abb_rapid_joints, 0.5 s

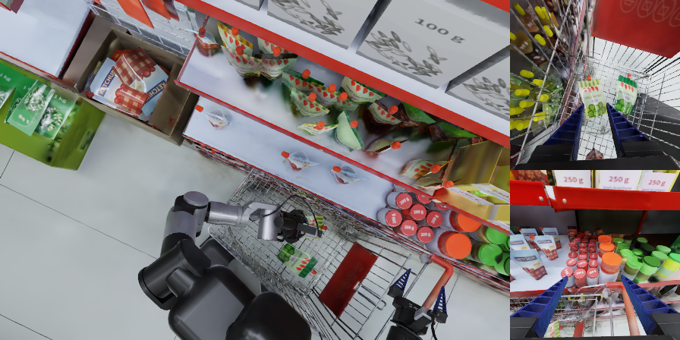R joints 4 -37 -30 -138 -59 57 -96, 437 -313 248, 93 26 -27, 28 -96 3, 103. L joints -25 25 -53 -87 31 44 99, 311 -15 -172, 26 -50 -83, -88 -48 1, 44. Camera 259 197 1534, 5 5 -100, 70 -71 0
T_ROB_R: MoveAbsJ [4.0,-36.6,-29.7,-137.7,-58.9,57.2,-95.7], vmax, fine, tool0;
T_ROB_R: g_MoveTo 103.4;
T_ROB_L: MoveAbsJ [-24.8,25.2,-52.8,-86.9,31.4,44.0,98.6], vmax, fine, tool0;
T_ROB_L: g_MoveTo 44.1;

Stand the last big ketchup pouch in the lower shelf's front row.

T_ROB_L: MoveAbsJ [-11.2,50.9,-47.1,-117.1,37.8,48.8,104.5], vmax, fine, tool0;
T_ROB_L: g_MoveTo 44.7;
